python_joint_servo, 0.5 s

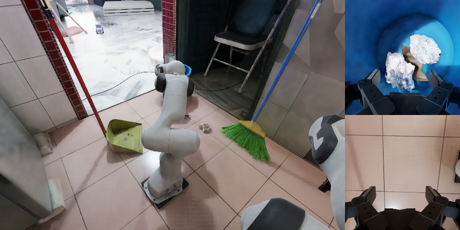R joints 0 -42 0 -153 0 113 44, 337 -251 322, 3 -1 -100, -100 -2 -3, 85. L joints 44 60 14 -58 -14 126 -8, 512 896 101, 11 14 -98, 35 -93 -9, 84. Camera -304 -142 917, 48 59 -65, 78 -63 0
right.servo_j([-0.002, -0.726, 0.008, -2.665, -0.008, 1.976, 0.768])
right.gripper.move(0.085)
left.servo_j([0.767, 1.045, 0.239, -1.009, -0.252, 2.207, -0.143])
left.gripper.move(0.084)

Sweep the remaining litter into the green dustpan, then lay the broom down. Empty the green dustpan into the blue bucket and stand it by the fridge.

right.servo_j([0.023, -0.699, 0.009, -2.634, -0.003, 1.988, 0.723])
left.servo_j([0.752, 0.969, 0.243, -1.082, -0.251, 2.223, -0.142])
